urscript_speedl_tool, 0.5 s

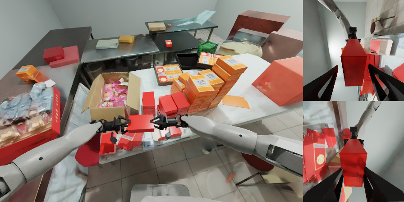R -4 600 314, -100 1 -5, -1 -100 1, 42. L -136 599 303, 100 0 6, 1 100 -1, 80. Base. Camera 828, -1 77 63, 100 1 0

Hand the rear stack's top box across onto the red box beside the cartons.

speedl(in_tool([-0.002, 0.003, 0.000, 0.00, -0.01, -0.01]), a=5) # right
rq_move(183) # right
speedl(in_tool([0.000, -0.001, 0.009, -0.02, 0.00, 0.00]), a=5) # left
rq_move(184) # left
set_base([0.000, 0.000, 0.000])
